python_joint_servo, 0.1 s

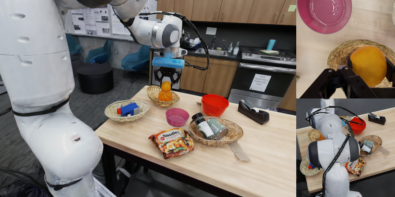R joints -5 1 5 -120 1 123 -20, 557 4 151, 1 2 -100, -32 95 1, 51. Camera -109 -322 497, 73 48 -49, 56 -83 2
arm.servo_j([-0.086, 0.024, 0.087, -2.088, 0.022, 2.148, -0.342])
arm.gripper.move(0.051)

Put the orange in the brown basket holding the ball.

arm.servo_j([-0.061, 0.125, 0.108, -1.924, -0.011, 2.071, -0.367])
arm.gripper.move(0.011)
